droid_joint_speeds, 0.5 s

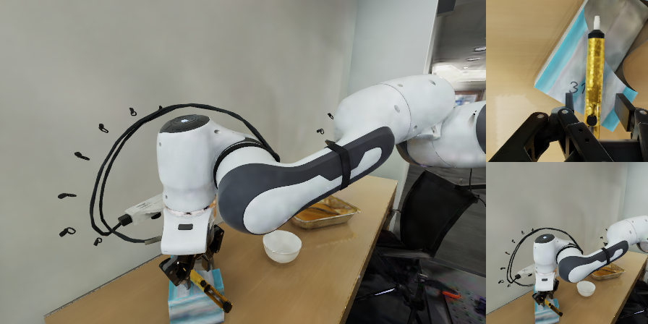R joints 25 55 19 -56 -32 109 -127, 677 411 131, 20 -19 -96, -13 -98 16, 50. Camera 380 676 475, 54 -81 -23, -83 -56 1

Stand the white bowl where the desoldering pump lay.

[0.00, -0.03, 0.01, 0.04, 0.01, -0.06, -0.02, 0.43]
